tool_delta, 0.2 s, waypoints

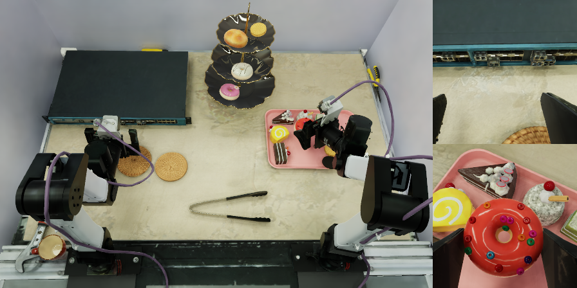R 294 885 531, -46 37 81, 87 2 49, 67. L -291 900 512, 0 23 97, 100 3 -1, 88. Camera 954, 1 88 47, 100 -1 0

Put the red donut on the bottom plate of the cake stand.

R508501498501502499489 L500500500500500500500
